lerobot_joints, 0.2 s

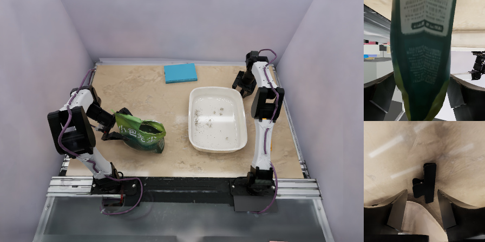R joints -3 148 137 -68 -2 24, 511 -311 28, 18 2 -98, -44 -89 -10, 60. L joints 16 97 66 -88 38 -50, 208 231 155, -22 -71 -67, 97 -25 -5, 88. Camera -179 9 929, 49 0 -87, 1 -100 0
{"right_j1.pos": -3.1, "right_j2.pos": 148.4, "right_j3.pos": 137.3, "right_j4.pos": -67.8, "right_j5.pos": -1.8, "right_j6.pos": 23.7, "right_grip.pos": 68, "left_j1.pos": 15.6, "left_j2.pos": 97.3, "left_j3.pos": 66.0, "left_j4.pos": -88.3, "left_j5.pos": 38.5, "left_j6.pos": -50.2, "left_grip.pos": 100}

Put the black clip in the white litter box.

{"right_j1.pos": -3.4, "right_j2.pos": 146.9, "right_j3.pos": 134.4, "right_j4.pos": -64.2, "right_j5.pos": -2.0, "right_j6.pos": 23.5, "right_grip.pos": 68, "left_j1.pos": 15.6, "left_j2.pos": 97.3, "left_j3.pos": 66.0, "left_j4.pos": -88.3, "left_j5.pos": 38.5, "left_j6.pos": -50.2, "left_grip.pos": 100}
